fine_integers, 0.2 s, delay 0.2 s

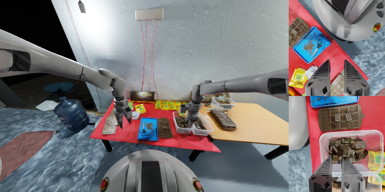R 490 -328 58, -8 1 -100, 99 -13 -8, 41. L 442 173 142, 0 0 -100, -65 76 0, 58. Base. Camera 38 25 657, 84 1 -54, 1 -100 -1
48998,-32798,5846,-23218,-20263,754,4092,44173,17344,14183,10954,-29424,-22,5845,0,0,0

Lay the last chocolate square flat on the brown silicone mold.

48896,-32677,5822,-23201,-20271,756,2767,44171,17345,14178,10941,-29419,-20,6027,-2,-2,0
